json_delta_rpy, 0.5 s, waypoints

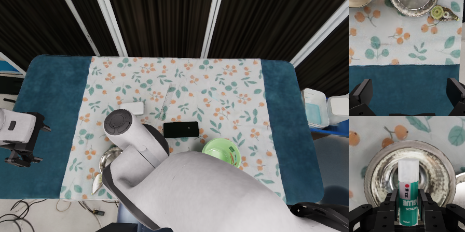R 393 132 88, 0 0 -100, -73 68 0, 22. L 365 405 253, 0 -2 -100, -100 0 0, 85. Camera 251 -2 828, 36 1 -93, 4 -100 1

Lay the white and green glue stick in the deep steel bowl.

{"right": {"position": {"x": 1.1, "y": 4.5, "z": -35.8}, "rotation": {"roll": -0.1, "pitch": 0.0, "yaw": 0.1}, "grip": 0.00}, "left": {"position": {"x": -0.1, "y": 0.2, "z": 0.0}, "rotation": {"roll": 0.0, "pitch": 0.0, "yaw": 0.1}}}
